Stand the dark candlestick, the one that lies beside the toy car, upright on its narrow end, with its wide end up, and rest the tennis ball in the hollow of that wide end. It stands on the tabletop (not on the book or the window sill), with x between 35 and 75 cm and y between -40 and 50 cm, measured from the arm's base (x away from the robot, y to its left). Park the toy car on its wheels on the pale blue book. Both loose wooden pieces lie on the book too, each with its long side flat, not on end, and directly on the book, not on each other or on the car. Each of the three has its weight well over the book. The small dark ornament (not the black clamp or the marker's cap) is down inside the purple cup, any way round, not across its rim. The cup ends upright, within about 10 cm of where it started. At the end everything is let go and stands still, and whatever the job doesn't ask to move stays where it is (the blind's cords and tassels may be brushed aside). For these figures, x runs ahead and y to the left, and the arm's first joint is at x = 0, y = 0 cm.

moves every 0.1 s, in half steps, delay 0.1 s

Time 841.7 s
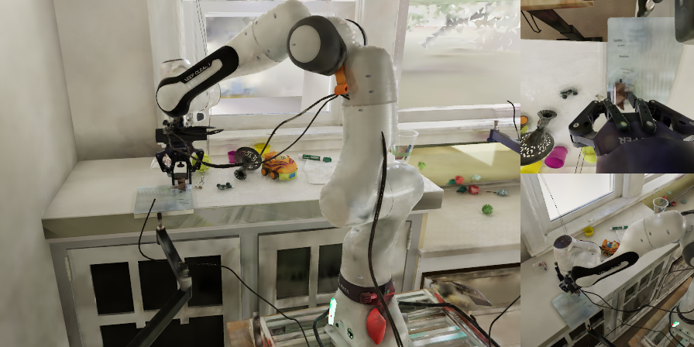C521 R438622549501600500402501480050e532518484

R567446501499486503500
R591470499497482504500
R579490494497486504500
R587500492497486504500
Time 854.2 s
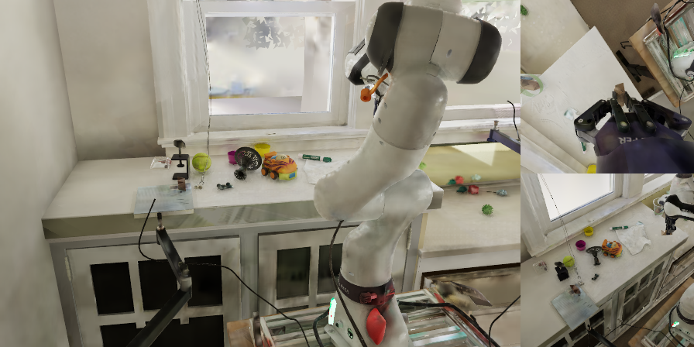C521 R586606558502600499454500411022e568515442

R419502482500514504490
R411504481501514506490
R405504482502516508490
R392506480500516509490
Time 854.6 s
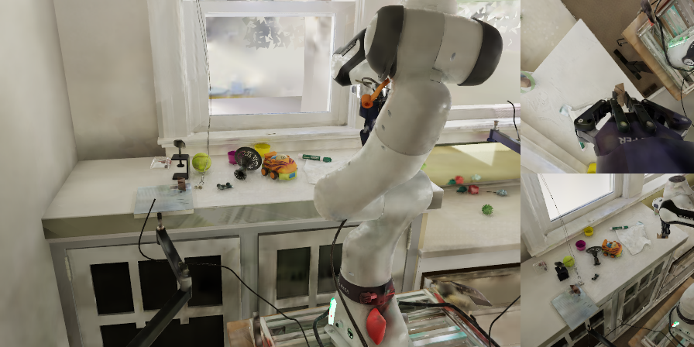C521 R576606555504600500448502415022e567516438

R408504483500512509490
R405504482500512509490
R401504480501514511490
R392506478501518511490
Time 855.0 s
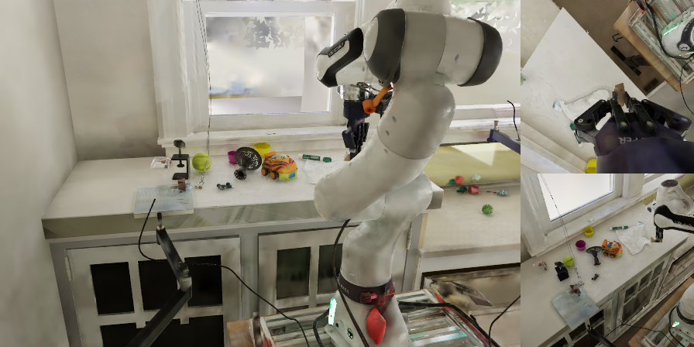C521 R564605553504600500442502419022e566516436

R409506480500514509490
R408506478500514509490
R403504479499514510490
R393504477499516510490
